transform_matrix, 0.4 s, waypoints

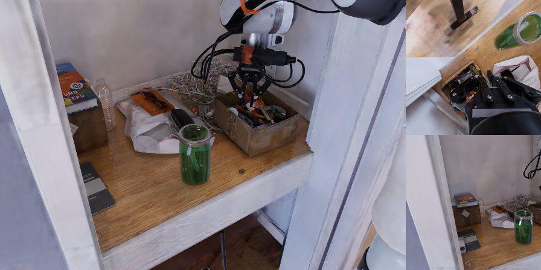R 560 -141 197, -9 15 -98, 67 74 5, 22. Camera -81 509 756, 64 -48 -60, -60 -80 0
matrix: -0.736 0.671 -0.092 0.560 0.656 0.740 0.149 -0.141 0.168 0.050 -0.985 0.197; gripper: 0.022

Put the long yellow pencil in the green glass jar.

matrix: -0.877 0.470 0.098 0.565 0.468 0.882 -0.046 -0.253 -0.108 0.006 -0.994 0.159
